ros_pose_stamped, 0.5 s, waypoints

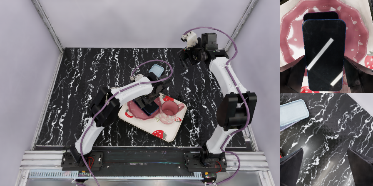R 484 -234 219, 68 35 -65, 58 -79 18, 87. L 304 -11 68, 33 27 -90, 63 -77 0, 72. Camera -162 18 959, 50 0 -86, 1 -100 0
right_pose: {position: {x: 0.4839, y: -0.2341, z: 0.2189}, orientation: {x: -0.850, y: -0.318, z: -0.418, w: 0.048}}
right_gripper: {position: 0.0870}
left_pose: {position: {x: 0.3037, y: -0.0110, z: 0.0675}, orientation: {x: -0.918, y: -0.329, z: -0.209, w: 0.075}}
left_gripper: {position: 0.0716}

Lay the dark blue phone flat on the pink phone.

right_pose: {position: {x: 0.4857, y: -0.2434, z: 0.1977}, orientation: {x: -0.895, y: -0.242, z: -0.361, w: 0.098}}
right_gripper: {position: 0.0878}
left_pose: {position: {x: 0.3085, y: 0.0019, z: 0.0799}, orientation: {x: -0.902, y: -0.350, z: -0.235, w: 0.094}}
left_gripper: {position: 0.0309}
